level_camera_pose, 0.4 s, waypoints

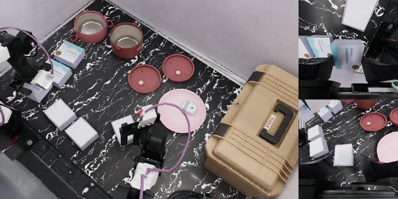R -30 1042 420, -43 36 83, 90 20 39, 92. L -421 1024 580, 27 95 -16, -47 -2 -88, 89. Camera 1131, 3 89 45, 100 -3 0
R493761355457536583590520539092 L395756395527595484453498412089

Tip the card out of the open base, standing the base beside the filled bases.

R492760355457535583590519539092 L395756396527595485453500412084
